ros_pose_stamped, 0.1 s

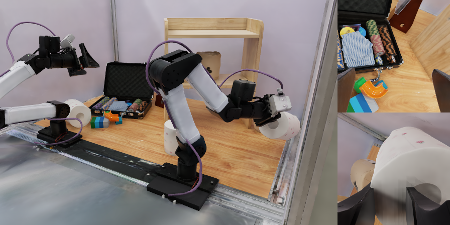R 310 -505 170, 74 -65 -17, -54 -43 -73, 33. L 190 271 280, 99 -10 -14, -3 -89 46, 91. Camera -668 -616 553, 80 45 -38, 49 -87 0
right_pose: {position: {x: 0.3101, y: -0.5046, z: 0.1697}, orientation: {x: -0.547, y: 0.533, z: -0.644, w: 0.037}}
right_gripper: {position: 0.0326}
left_pose: {position: {x: 0.1897, y: 0.2706, z: 0.2803}, orientation: {x: 0.741, y: 0.140, z: 0.629, w: 0.189}}
left_gripper: {position: 0.0906}

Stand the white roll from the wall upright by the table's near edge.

right_pose: {position: {x: 0.3124, y: -0.5031, z: 0.1764}, orientation: {x: -0.544, y: 0.525, z: -0.653, w: 0.046}}
right_gripper: {position: 0.0000}
left_pose: {position: {x: 0.1897, y: 0.2706, z: 0.2804}, orientation: {x: 0.740, y: 0.140, z: 0.630, w: 0.189}}
